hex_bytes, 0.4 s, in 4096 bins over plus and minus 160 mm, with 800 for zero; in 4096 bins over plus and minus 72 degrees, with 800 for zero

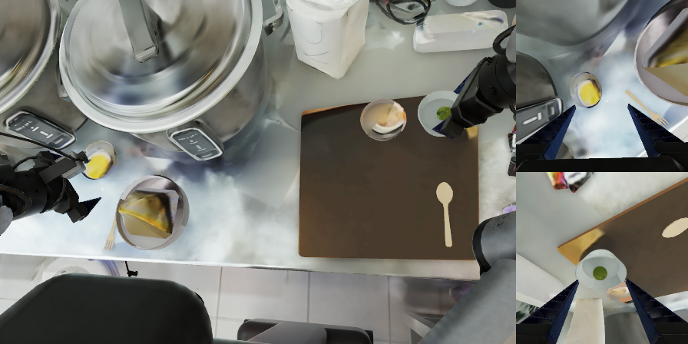R 204 768 330, -22 97 14, -54 0 -84, 89. L -594 754 232, 11 90 41, 50 31 -81, 102. Camera 851, -22 93 28, 97 23 0

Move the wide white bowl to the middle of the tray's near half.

661A0979C7E87AF6DBB7B800800800800800800000
